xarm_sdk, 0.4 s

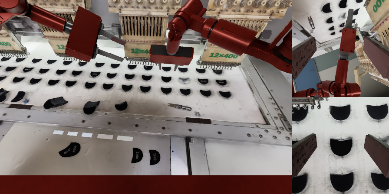R 656 -108 87, 48 -7 -88, -13 -99 0, 67. L 576 95 235, 12 -84 -53, 94 -8 34, 67. Base. Head 0 52. Camera 113 1 534, 62 0 -78, 0 -100 0
right.set_servo_cartesian([656.4, -107.6, 86.6, 179.8, -28.9, -7.6])
right.set_gripper_position(603)
left.set_servo_cartesian([576.1, 94.5, 235.3, 147.1, 50.8, 58.6])
left.set_gripper_position(604)
base.move(0.0, 0.0, 0.0)
head.move(0.0, 51.6)

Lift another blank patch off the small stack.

right.set_servo_cartesian([656.5, -108.1, 86.4, 179.8, -28.9, -7.6])
right.set_gripper_position(598)
left.set_servo_cartesian([555.0, 78.2, 210.0, 150.2, 43.7, 56.6])
base.move(0.0, 0.0, 0.1)
